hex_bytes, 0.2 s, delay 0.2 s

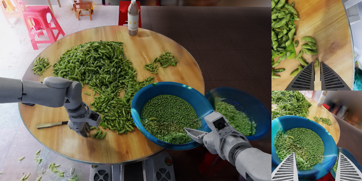R 268 594 335, -5 65 75, 85 -37 37, 119. L -220 796 378, 0 100 0, -31 0 -95, 17. Camera 825, 2 77 63, 100 -3 0

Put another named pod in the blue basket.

8008008008008008000317FD7FE829800800800D8E
